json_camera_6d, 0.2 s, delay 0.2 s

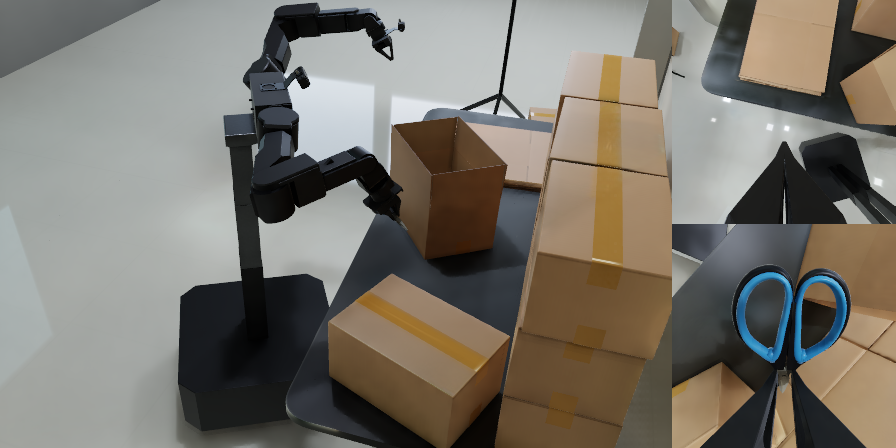R 165 -25 1868, 43 62 66, 76 -64 11, 15. L 208 -633 2506, 50 74 46, -8 57 -82, 0. Base. Camera 1297, 0 -83 -56
{"right": {"position": [0.165, -0.025, 1.868], "rotation": [-0.486, -0.453, 0.747, 0.762, -0.638, 0.108], "gripper": 0.015}, "left": {"position": [0.208, -0.633, 2.506], "rotation": [0.863, -0.371, -0.343, -0.083, 0.566, -0.820], "gripper": 0.000}, "base": [0.000, 0.000, 0.000]}

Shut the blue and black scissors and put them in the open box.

{"right": {"position": [0.185, -0.113, 1.853], "rotation": [-0.537, -0.484, 0.691, 0.642, -0.765, -0.037], "gripper": 0.000}, "left": {"position": [0.208, -0.633, 2.506], "rotation": [0.862, -0.372, -0.344, -0.084, 0.565, -0.821], "gripper": 0.000}, "base": [0.000, 0.000, 0.000]}
